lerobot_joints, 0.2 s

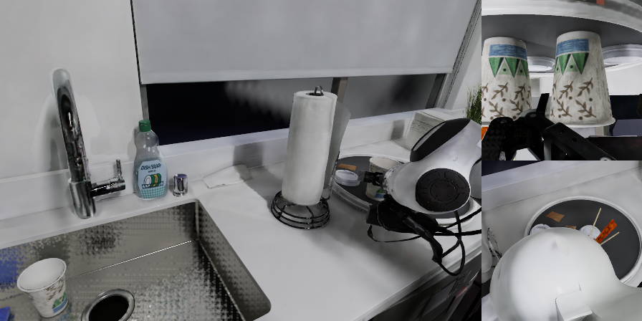R joints -40 13 46 -142 -121 124 149, 578 -61 107, 70 -58 -42, 65 76 2, 88. Camera 134 561 449, 83 -35 -42, -37 -93 5
{"j1.pos": -39.6, "j2.pos": 13.5, "j3.pos": 46.2, "j4.pos": -142.2, "j5.pos": -120.9, "j6.pos": 124.3, "j7.pos": 149.5, "grip.pos": 100}

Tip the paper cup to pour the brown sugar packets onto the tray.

{"j1.pos": -42.0, "j2.pos": -7.1, "j3.pos": 47.3, "j4.pos": -146.0, "j5.pos": -107.6, "j6.pos": 143.6, "j7.pos": 140.6, "grip.pos": 100}
